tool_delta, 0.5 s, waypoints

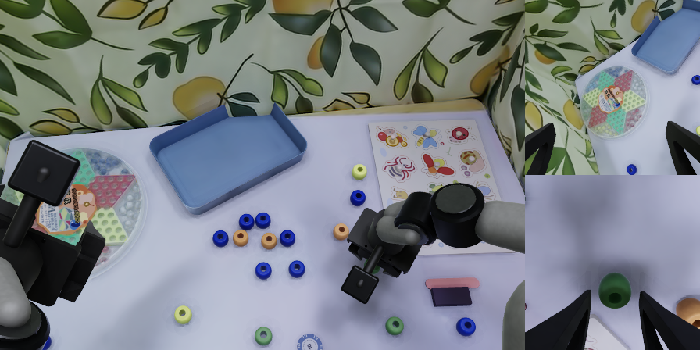R 188 797 330, -1 100 0, -84 -1 54, 39. L -225 459 243, -8 59 80, 87 43 -23, 89. Camera 827, 0 85 53, 100 0 0

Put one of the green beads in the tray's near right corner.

R501500512500500500501
